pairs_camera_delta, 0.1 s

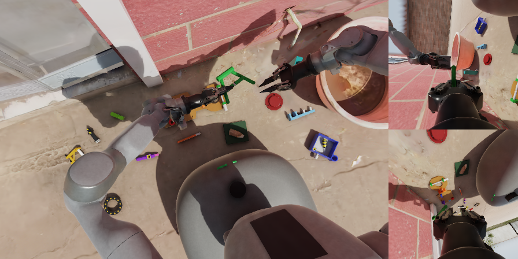R 245 -148 852, -69 29 66, 8 94 -33, 22. L 134 -154 871, 92 -36 16, -8 22 97, 12. Camera 1142, 0 -5 -100

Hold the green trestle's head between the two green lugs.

R: position x=-13 y=-19 z=-13 rotation rx=-4.0 ry=-0.7 rz=+6.0 grip=+5 | L: position x=-23 y=-23 z=-11 rotation rx=+1.9 ry=+3.6 rz=-6.1 grip=-12
